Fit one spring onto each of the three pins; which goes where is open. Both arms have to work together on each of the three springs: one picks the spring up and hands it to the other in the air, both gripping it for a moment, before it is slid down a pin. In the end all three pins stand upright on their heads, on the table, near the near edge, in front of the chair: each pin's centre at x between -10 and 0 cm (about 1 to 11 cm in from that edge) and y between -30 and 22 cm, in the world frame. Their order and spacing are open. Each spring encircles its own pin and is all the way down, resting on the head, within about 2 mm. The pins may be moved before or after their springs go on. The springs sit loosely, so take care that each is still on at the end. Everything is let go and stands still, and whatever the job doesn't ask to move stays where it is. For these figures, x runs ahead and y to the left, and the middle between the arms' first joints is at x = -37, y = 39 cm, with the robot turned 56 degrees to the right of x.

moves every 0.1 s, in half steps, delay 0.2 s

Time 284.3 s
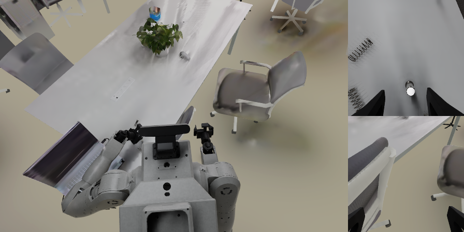C561 R546800400493535593600498508090e553790241 L432818385539585536567500426046e368772266

L504510500
L504506500e494496506
L504504500e492494505
L504502498
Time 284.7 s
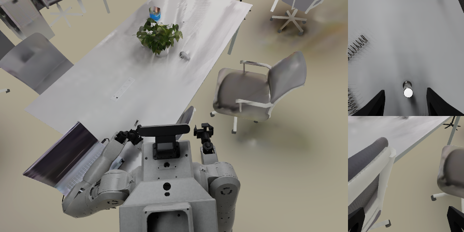C561 R546800400493535593600498508090e553790241 L433821385540585535567500426046e368773266

L496498504
L498496506
L500496504
hold
